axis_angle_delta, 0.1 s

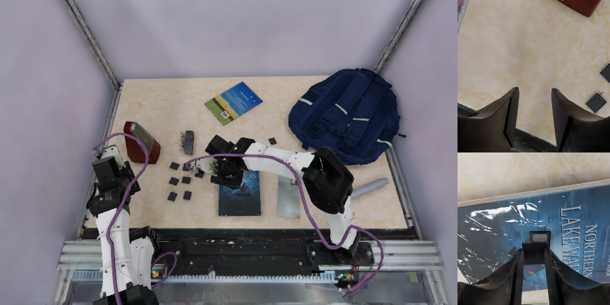R 229 43 55, 5 29 -96, 99 -12 1, 22. L 193 386 129, 62 29 -73, 42 -91 0, 36. Camera -156 21 970, 49 3 -87, 1 -100 -3

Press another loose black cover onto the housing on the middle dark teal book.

right position: 0.8 -0.1 0.0; rotation: -0.18 0.11 -0.98 0.9; gripper: 1.0
left gripper: 3.6
